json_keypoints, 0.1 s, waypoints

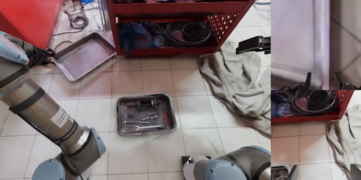R 376 -366 435, 48 -2 -88, -2 -100 1, 87. L 651 557 39, 29 -31 -91, -61 67 -42, 42. Camera 75 2 768, 44 1 -90, 0 -100 -1
{"right": {"points": [317.9, -363.5, 540.1, 376.7, -311.9, 434.5, 374.8, -419.2, 435.5]}, "left": {"points": [616.7, 594.4, 147.3, 632.1, 577.5, 25.5, 669.7, 536.0, 51.7]}}

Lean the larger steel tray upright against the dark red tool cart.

{"left": {"points": [619.3, 592.8, 142.2, 634.1, 575.7, 20.4, 671.8, 534.3, 46.4]}}
